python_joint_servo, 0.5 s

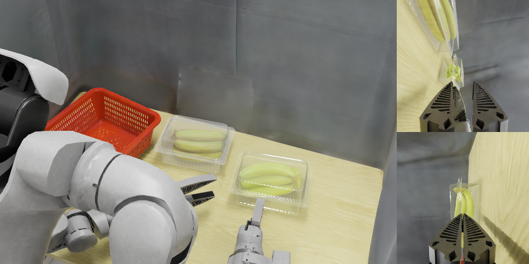R joints -91 -6 12 -102 93 -19 25, 438 -254 60, 98 18 -7, -7 -2 -100, 1. L joints 87 -10 10 -106 -58 31 -24, 398 -127 106, 75 -66 -2, -2 -6 100, 59. Camera -352 -443 1062, 66 31 -68, 42 -91 0
right.servo_j([-1.590, -0.106, 0.201, -1.776, 1.621, -0.333, 0.443])
right.gripper.move(0.001)
left.servo_j([1.513, -0.175, 0.170, -1.846, -1.021, 0.545, -0.417])
left.gripper.move(0.059)

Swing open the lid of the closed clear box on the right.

right.servo_j([-1.590, -0.106, 0.200, -1.777, 1.623, -0.332, 0.442])
right.gripper.move(0.000)
left.servo_j([1.479, -0.141, 0.226, -1.773, -1.094, 0.472, -0.414])
